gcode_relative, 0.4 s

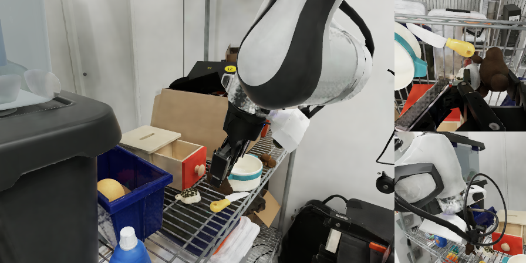R 575 -56 111, 29 2 -96, -13 99 -2, 45. Camera 351 325 377, 57 -74 -35, -79 -61 2

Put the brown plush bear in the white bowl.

G91 G1 X23.6 Y-93.8 Z0.5 A0.0 B2.8 C-7.3 S5.6
